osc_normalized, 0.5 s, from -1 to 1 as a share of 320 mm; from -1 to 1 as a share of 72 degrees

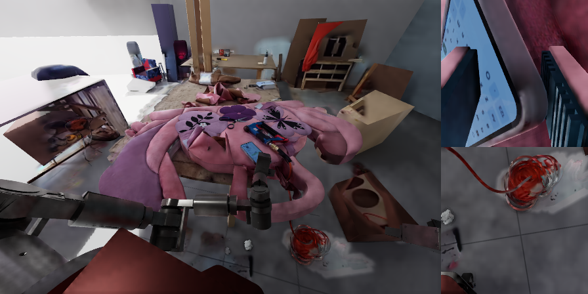R 407 -411 117, 50 0 -87, 0 -100 0, 74. L 545 42 93, 84 7 -53, -53 -4 -85, 26. Base. Head 23 41. Camera 51 30 603, 69 30 -66, 39 -92 0

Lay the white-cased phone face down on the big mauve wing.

[0.000, 0.000, 0.000, 0.000, 0.000, 0.000, -1.00, 0.048, -0.001, 0.196, -0.005, -0.001, -0.005, 1.00, 0.000, 0.000, -0.001, 0.000, 0.000]
